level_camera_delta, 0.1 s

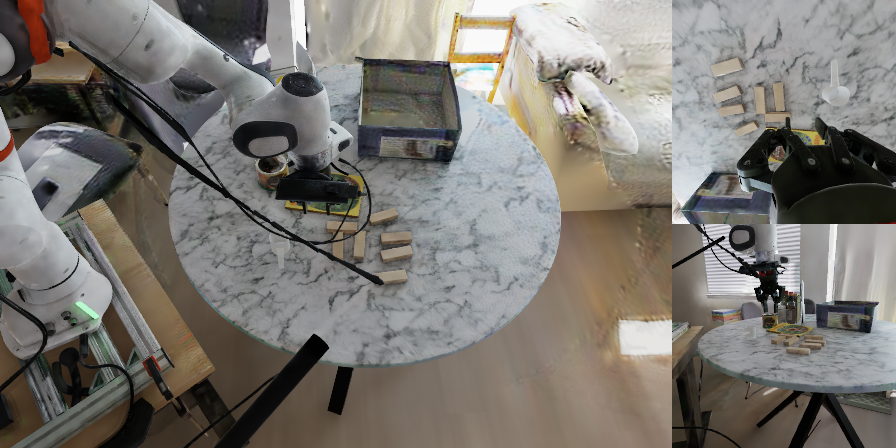R -41 821 656, 4 100 1, -99 4 10, 49. Camera 942, 0 80 60, 100 0 0

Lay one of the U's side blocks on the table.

R533518491499492504501
